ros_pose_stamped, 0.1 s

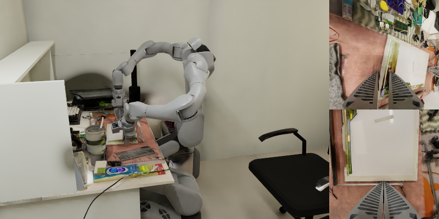R 201 -246 16, 0 1 -100, 100 5 0, 0. L 154 88 22, 16 -57 -81, 23 -78 59, 27. Base. Camera 61 1697 805, -8 -94 -34, -100 9 0
right_pose: {position: {x: 0.2009, y: -0.2464, z: 0.0160}, orientation: {x: -0.689, y: -0.725, z: -0.002, w: 0.002}}
right_gripper: {position: 0.0000}
left_pose: {position: {x: 0.1538, y: 0.0878, z: 0.0219}, orientation: {x: 0.941, y: 0.136, z: 0.041, w: 0.306}}
left_gripper: {position: 0.0270}
base: {forward: 0.0000, left: 0.0000, turn_left: 0.000}

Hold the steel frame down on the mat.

right_pose: {position: {x: 0.2008, y: -0.2463, z: 0.0161}, orientation: {x: -0.689, y: -0.725, z: -0.002, w: 0.001}}
left_pose: {position: {x: 0.1544, y: 0.0896, z: 0.0195}, orientation: {x: 0.941, y: 0.139, z: 0.041, w: 0.305}}
left_gripper: {position: 0.0280}
base: {forward: -0.0001, left: -0.0003, turn_left: 0.000}
